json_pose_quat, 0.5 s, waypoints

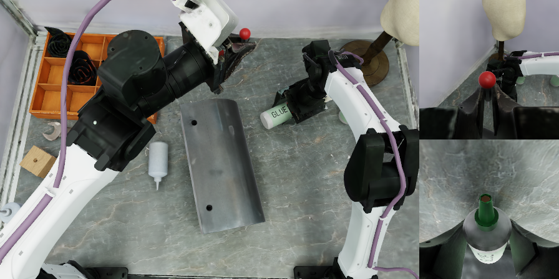R 446 -210 31, 4 13 -99, -90 -43 -9, 49. L 401 -54 442, 58 -82 0, -82 -58 -3, 9. Camera 116 2 866, 29 0 -96, -1 -100 0
{"right": {"position": [0.446, -0.210, 0.031], "rotation": [0.066, -0.847, 0.527, 0.019], "gripper": 0.049}, "left": {"position": [0.401, -0.054, 0.442], "rotation": [0.316, 0.625, -0.333, 0.632], "gripper": 0.009}}

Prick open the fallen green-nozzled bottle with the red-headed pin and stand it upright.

{"right": {"position": [0.441, -0.184, 0.161], "rotation": [0.143, -0.902, 0.375, -0.158], "gripper": 0.008}, "left": {"rotation": [0.317, 0.625, -0.333, 0.631], "gripper": 0.000}}
